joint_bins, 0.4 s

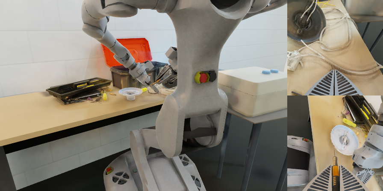R joints 48 -74 -160 -144 36 -26 5, 434 -77 125, 41 52 -75, 89 -3 46, 14. L joints 2 17 117 -60 -66 7 -39, 563 -129 17, 1 -67 -74, -100 -2 0, 0. Camera -496 372 406, 88 -34 -34, -36 -93 0

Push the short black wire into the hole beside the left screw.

128 128 128 128 128 128 128 0 127 130 128 124 128 129 129 0
